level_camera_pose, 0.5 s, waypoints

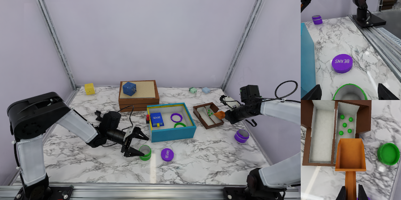R 419 555 523, -2 84 54, 91 -20 35, 14. L -20 578 362, 94 27 -22, -24 5 -97, 77. Camera 658, 1 64 76, 100 -1 0
R605639381498584554591480535014 L495644340594527478476505403077

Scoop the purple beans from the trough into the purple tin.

R604644380496584554592482534000
